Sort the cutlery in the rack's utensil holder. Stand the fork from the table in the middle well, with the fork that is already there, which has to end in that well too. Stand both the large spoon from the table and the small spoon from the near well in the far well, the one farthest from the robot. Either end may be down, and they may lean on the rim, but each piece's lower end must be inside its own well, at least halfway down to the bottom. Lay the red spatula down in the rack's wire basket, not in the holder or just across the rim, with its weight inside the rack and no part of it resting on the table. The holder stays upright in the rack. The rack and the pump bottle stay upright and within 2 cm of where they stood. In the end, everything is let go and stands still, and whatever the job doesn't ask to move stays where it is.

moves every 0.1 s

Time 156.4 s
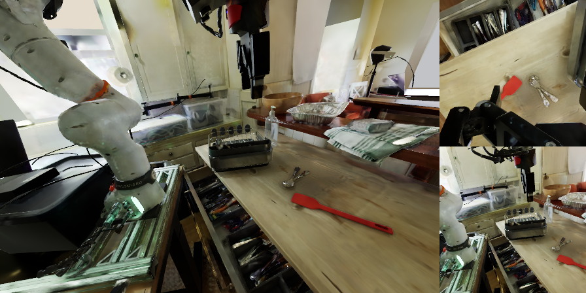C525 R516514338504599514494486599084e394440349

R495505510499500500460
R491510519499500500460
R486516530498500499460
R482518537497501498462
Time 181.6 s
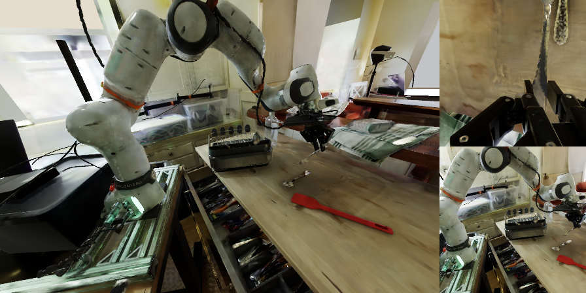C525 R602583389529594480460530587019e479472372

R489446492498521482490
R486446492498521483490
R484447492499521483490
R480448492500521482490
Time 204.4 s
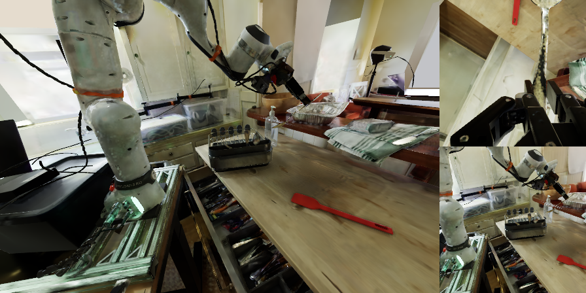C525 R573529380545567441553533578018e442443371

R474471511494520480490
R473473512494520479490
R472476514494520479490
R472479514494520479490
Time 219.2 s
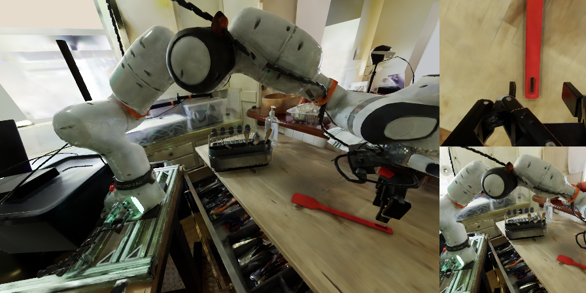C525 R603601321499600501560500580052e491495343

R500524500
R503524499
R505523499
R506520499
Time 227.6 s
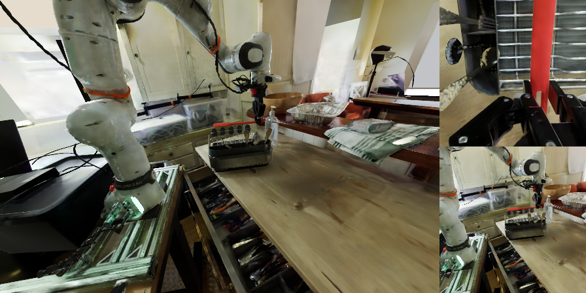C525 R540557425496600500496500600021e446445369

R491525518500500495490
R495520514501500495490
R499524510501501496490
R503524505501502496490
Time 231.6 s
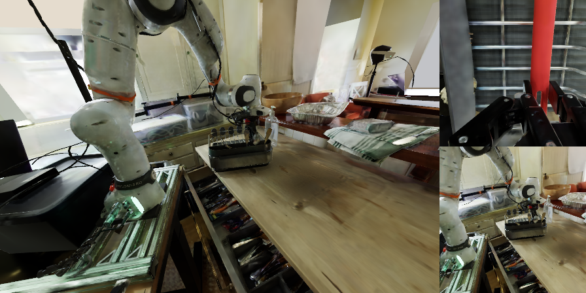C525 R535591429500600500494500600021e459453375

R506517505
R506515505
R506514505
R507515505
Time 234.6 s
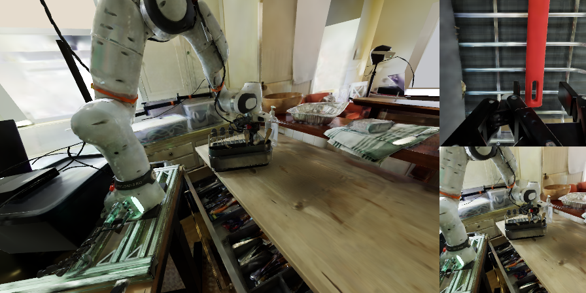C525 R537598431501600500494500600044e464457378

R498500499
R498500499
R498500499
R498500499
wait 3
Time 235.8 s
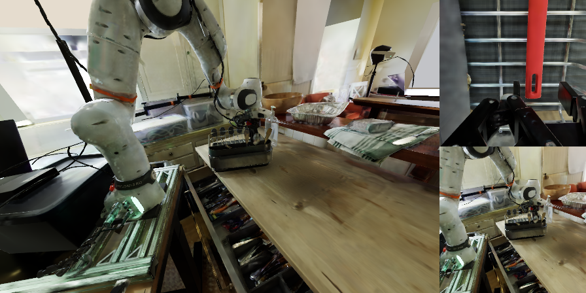C525 R538592430502600499494501600044e460454376

R494431499
R491425499
R488425497502499503500
R485427495502499503500
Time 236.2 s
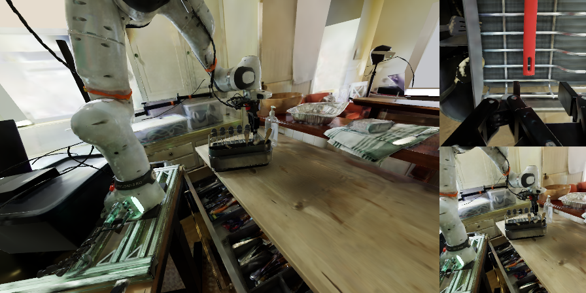C525 R537570430503600498495502600044e449447372

R482432493502499503500
R480437492502498503500
R481449493502498503500
R482460494502498503500
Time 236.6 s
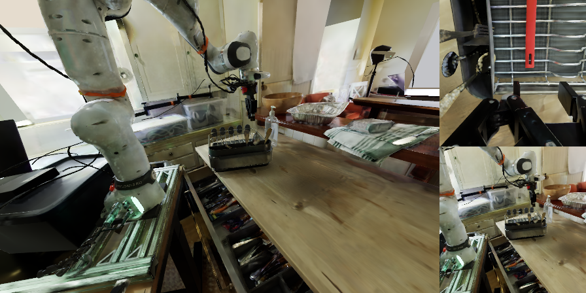C525 R533551427503600498495502600044e437441368

R487478497503498503500
R491491500503498504500
R494500502503498504500
R496503503502498504500
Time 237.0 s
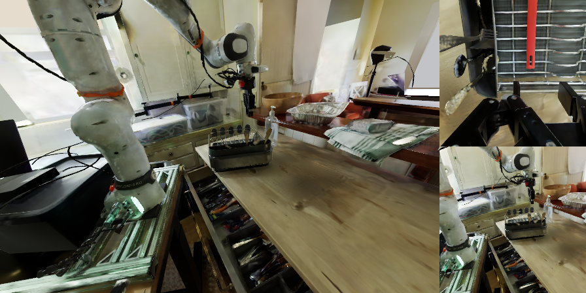C525 R531547426503600498495502600044e433440366

R498502503502498504500
R499501503502498503500
R500501503502498503500
R501501504
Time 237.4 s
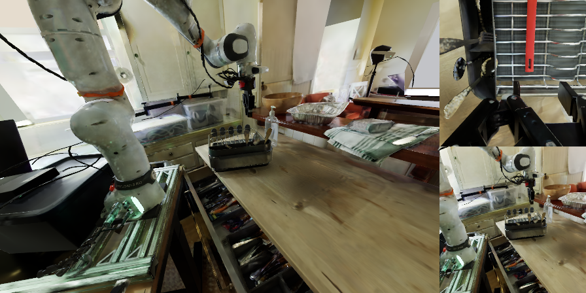C525 R530547426501600500494501600044e433440366

R501500504
R502500504
R503500503
R503501502
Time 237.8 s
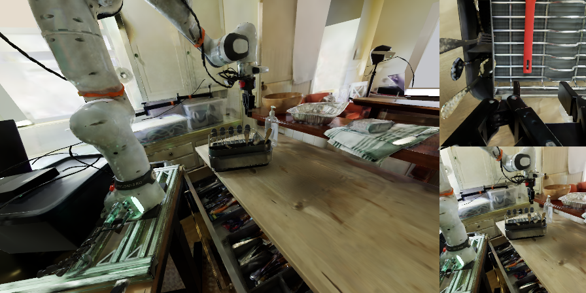C525 R530547427500600500493500600044e434440366

R502501501
hold
hold
hold
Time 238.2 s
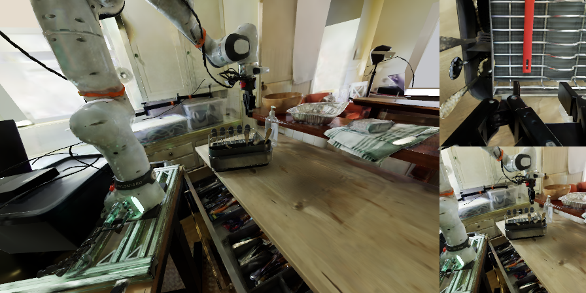C525 R531547427500600500493500600044e435440367

hold
hold
hold
hold
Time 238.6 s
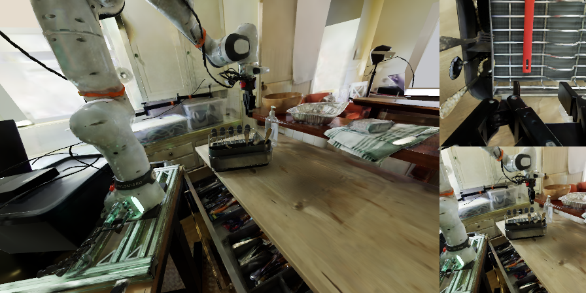C525 R531547427500600500493500600044e435440367

hold
hold
hold
hold
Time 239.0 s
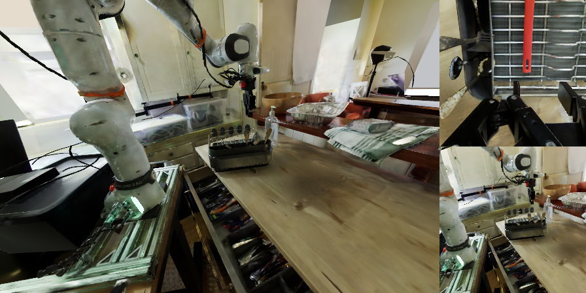C525 R531547427500600500493500600044e435440367

hold
hold
hold
hold
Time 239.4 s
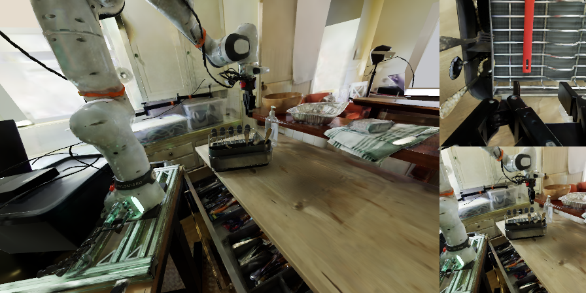C525 R531547427500600500493500600044e435440367

done
